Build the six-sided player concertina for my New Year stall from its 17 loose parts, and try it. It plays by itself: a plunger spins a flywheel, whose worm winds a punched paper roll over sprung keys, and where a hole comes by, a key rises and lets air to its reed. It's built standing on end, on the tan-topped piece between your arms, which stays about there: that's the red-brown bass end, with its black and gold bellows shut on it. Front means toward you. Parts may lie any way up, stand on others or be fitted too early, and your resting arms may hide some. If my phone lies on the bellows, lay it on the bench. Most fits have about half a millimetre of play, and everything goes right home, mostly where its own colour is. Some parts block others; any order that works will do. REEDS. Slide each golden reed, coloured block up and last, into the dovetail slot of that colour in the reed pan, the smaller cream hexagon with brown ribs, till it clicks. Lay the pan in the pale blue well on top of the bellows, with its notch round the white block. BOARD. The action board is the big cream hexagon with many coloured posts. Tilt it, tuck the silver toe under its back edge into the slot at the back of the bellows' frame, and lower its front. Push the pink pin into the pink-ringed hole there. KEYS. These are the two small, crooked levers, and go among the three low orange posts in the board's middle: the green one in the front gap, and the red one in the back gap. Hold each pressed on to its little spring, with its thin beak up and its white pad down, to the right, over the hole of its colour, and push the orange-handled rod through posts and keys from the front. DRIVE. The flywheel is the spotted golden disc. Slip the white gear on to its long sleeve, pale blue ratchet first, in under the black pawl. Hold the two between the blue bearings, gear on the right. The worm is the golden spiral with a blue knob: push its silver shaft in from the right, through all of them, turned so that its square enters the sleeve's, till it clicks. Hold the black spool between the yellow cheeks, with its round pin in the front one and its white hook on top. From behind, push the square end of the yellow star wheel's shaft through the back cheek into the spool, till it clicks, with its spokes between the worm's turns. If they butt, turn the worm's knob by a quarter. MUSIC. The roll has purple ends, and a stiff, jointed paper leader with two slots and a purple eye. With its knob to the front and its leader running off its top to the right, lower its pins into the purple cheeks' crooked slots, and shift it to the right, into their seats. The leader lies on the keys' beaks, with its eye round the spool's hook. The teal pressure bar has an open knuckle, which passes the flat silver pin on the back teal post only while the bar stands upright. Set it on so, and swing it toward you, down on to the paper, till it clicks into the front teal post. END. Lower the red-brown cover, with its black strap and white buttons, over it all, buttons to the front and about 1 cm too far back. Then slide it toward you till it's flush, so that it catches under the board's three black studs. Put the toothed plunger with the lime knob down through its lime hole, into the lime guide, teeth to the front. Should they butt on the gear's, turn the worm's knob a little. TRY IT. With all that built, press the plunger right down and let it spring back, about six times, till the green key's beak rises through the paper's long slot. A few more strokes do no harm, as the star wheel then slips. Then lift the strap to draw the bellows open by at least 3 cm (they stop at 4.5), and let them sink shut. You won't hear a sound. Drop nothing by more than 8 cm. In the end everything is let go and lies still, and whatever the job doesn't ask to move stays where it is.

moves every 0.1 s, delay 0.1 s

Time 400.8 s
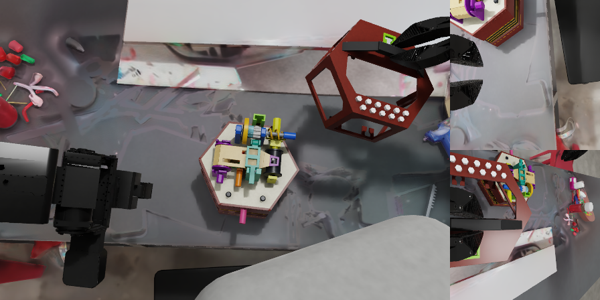C572 R573644344430570513517499598018e639579255 L459675289504598520401501512018e388581238

hold
hold
hold
R494498502e498499503
R477495506500501501490e495498509
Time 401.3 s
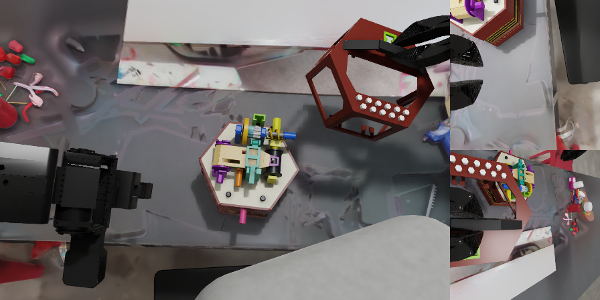C572 R573644345430570513518499598018e638578255 L459675289504598520401501512018e388581238

R454490509500502501490e491496517
R433486506499501501490e486494523
R420486499498500500490e481492528
R415490487497499498490e477492531
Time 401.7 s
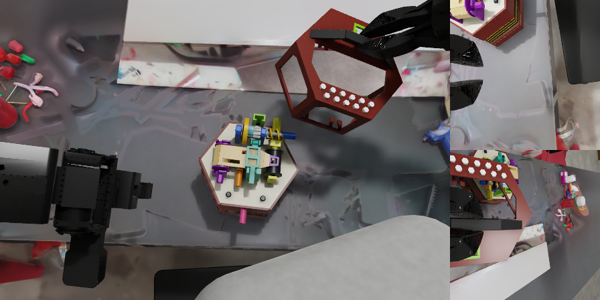C572 R554640347430570515522501597018e634577261 L459675289504598520401501512018e388581238

R417495472496498494490e475491531
R425500460496496491490e473491530
R437503451498493489490e472491527
R453506450500492487490e474492523
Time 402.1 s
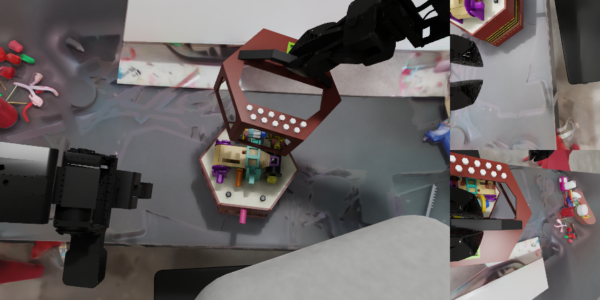C572 R524640334437577510521504598018e624573273 L459675289504598520401501512018e388581238

R468507453501492487490e477494519
R479505463501493490490e482495514
R489503478501495494490e489497508
R496501492501498498490e496499503
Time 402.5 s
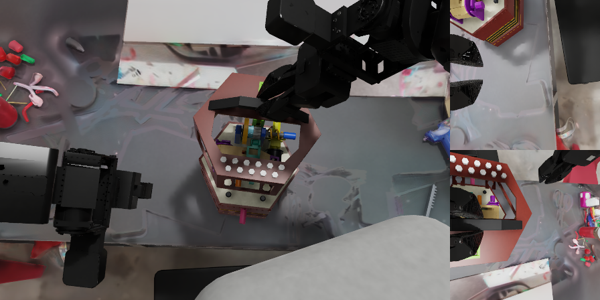C572 R513643317450586506513501599018e616571279 L459675289504598520401501512018e388581238

hold
hold
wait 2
R500506501
R501512501
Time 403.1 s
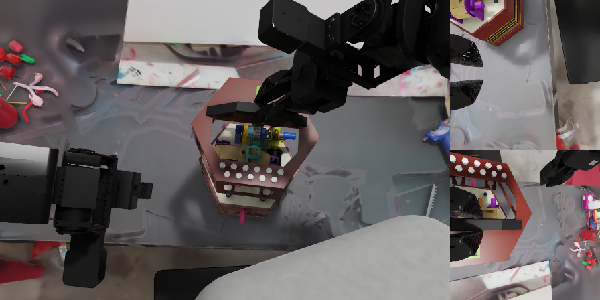C572 R512643316450587506512500599018e615571280 L459675289504598520401501512018e388581238

R502517500
R502518499
R501517499
R501517499
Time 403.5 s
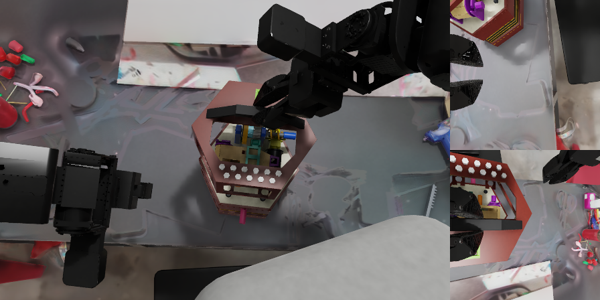C572 R512649317450586506512499599018e615574280 L459675289504598520401501512018e388581238

R501514499
R501513499
R501513499
R501514499
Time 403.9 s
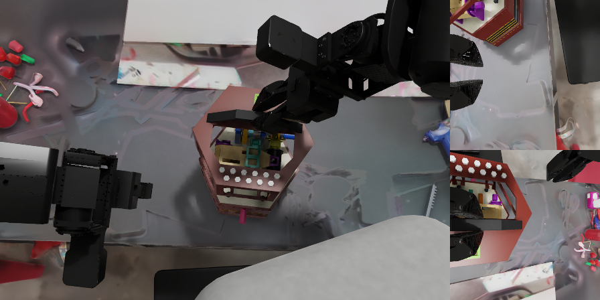C572 R512653317450586506512499599018e615576280 L459675289504598520401501512018e388581238

R501513499
R501511499
R501507499
R501507500
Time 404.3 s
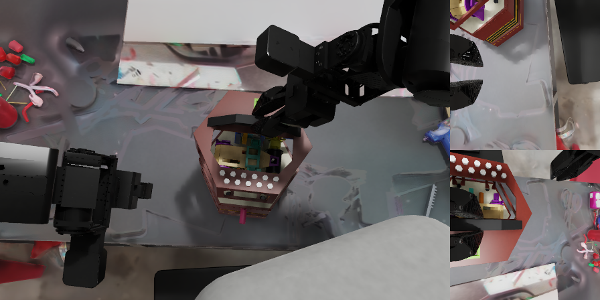C572 R513656316450586506512500599018e615578280 L459675289504598520401501512018e388581238

R501508500
R501509499
R501508500
R501508500
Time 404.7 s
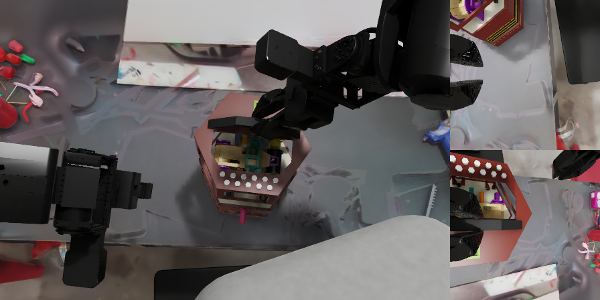C572 R513658316450586506512500599018e615579280 L459675289504598520401501512018e388581238

R501508500
R501507499
R501507500
R500507500
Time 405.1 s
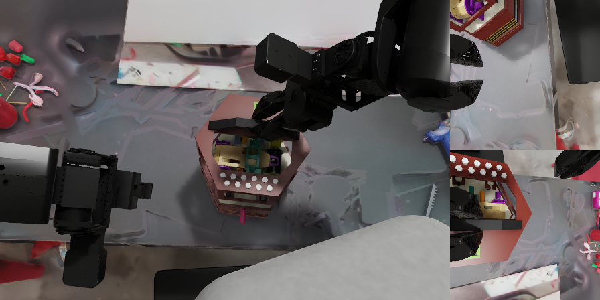C572 R513660316450586506512500599018e615580280 L459675289504598520401501512018e388581238

R501506500
R500505500
R500506501
R501507501
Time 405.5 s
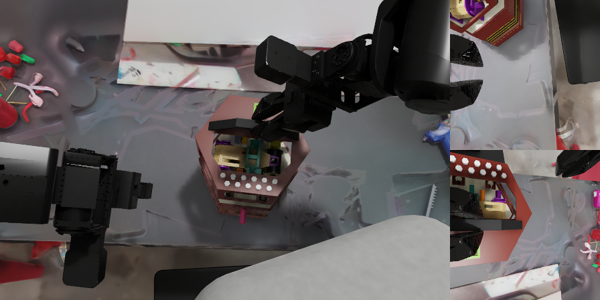C572 R513662317450586506512499599018e615580280 L459675289504598520401501512018e388581238

R501507501
R501506500
R500504500
R500503499
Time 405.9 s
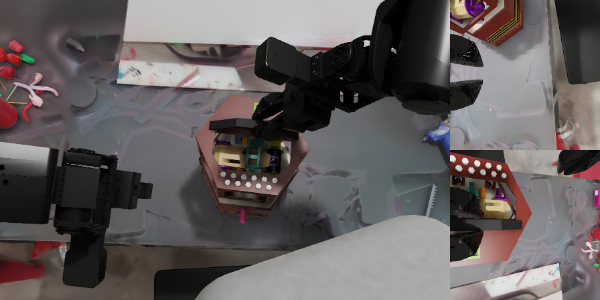C572 R513663318450586507512499599018e615581280 L459675289504598520401501512018e388581238

R500502499
R500502499
R500502499
R500502499
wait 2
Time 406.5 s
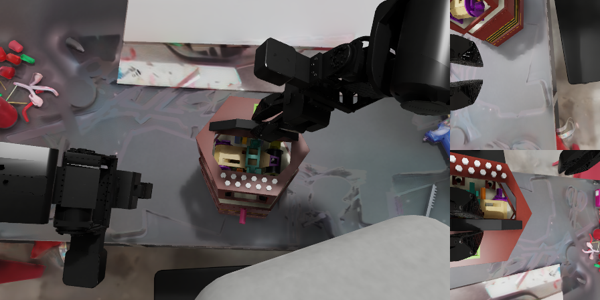C572 R513664317450587506512500599018e614581280 L459675289504598520401501512018e388581238

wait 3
R500501500
R500503500
R500504500
R500504500
R500504500
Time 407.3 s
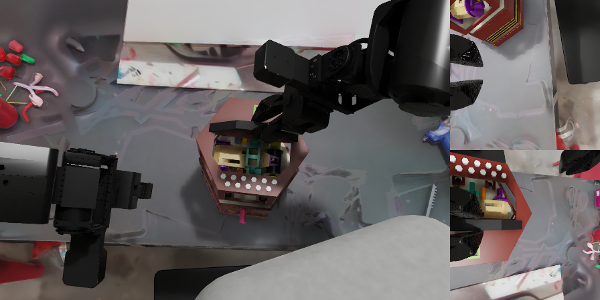C572 R513665317450587506512500599018e614582281 L459675289504598520401501512018e388581238

R500504500
R500504500
R500504500
R500504500
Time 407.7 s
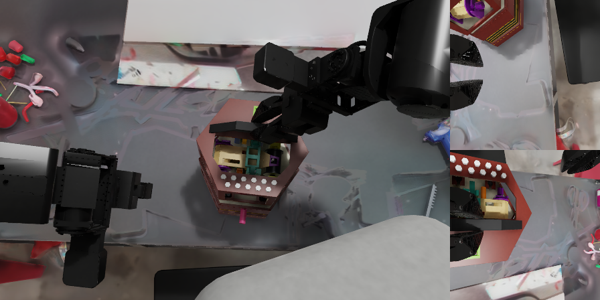C572 R513667317450587506512500599018e614583281 L459675289504598520401501512018e388581238

R500503500
hold
hold
hold
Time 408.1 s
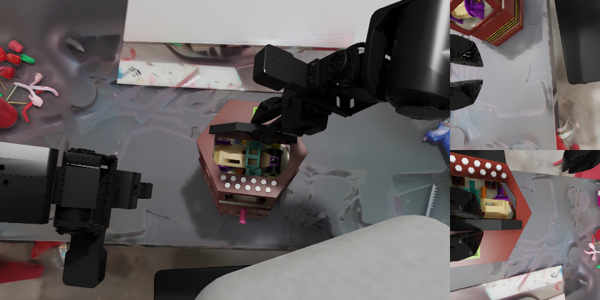C572 R513667317450587506512500599018e614583281 L459675289504598520401501512018e388581238

R500500498
R500500496
R500500497
R500500495
R500500494
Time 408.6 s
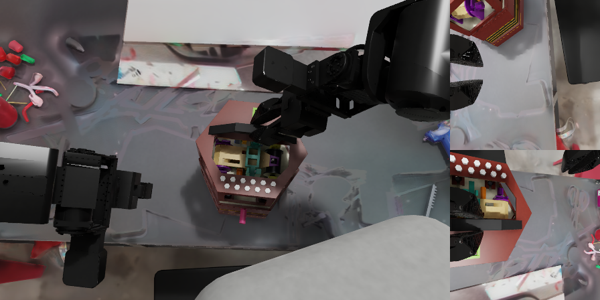C572 R513667317450587507512499599018e614583281 L459675289504598520401501512018e388581238

R500500495
R500500496
R500500495
R500500495
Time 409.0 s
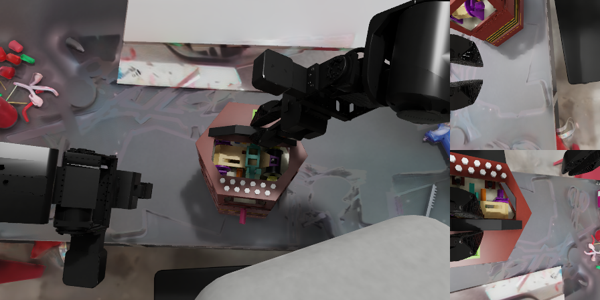C572 R513667316450587507512499599018e615583280 L459675289504598520401501512018e388581238

R500500495
R500501496
R500501496
R500500497
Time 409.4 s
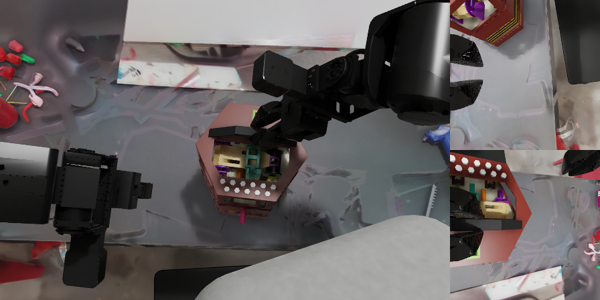C572 R513667315450587507512499599018e615583280 L459675289504598520401501512018e388581238

R500500497
R500500497
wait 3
R500500500500499500514
R500500500500499500513
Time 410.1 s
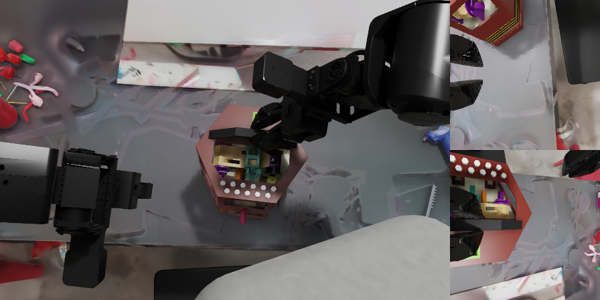C572 R513667315450587506511499599018e615583280 L459675289504598520401501512018e388581238

R500500500500500500511
R500500501500500500505
hold
hold
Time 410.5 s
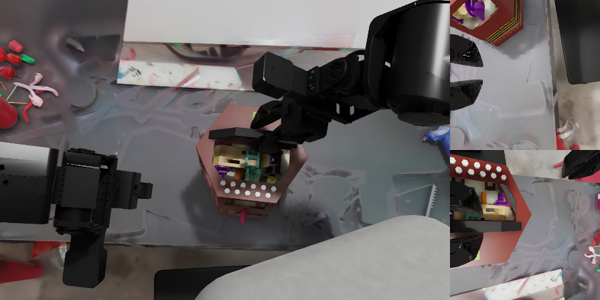C572 R513667314450587505511500599029e615583280 L459675289504598520401501512018e388581238

hold
R503495501
R506490500
R508486500
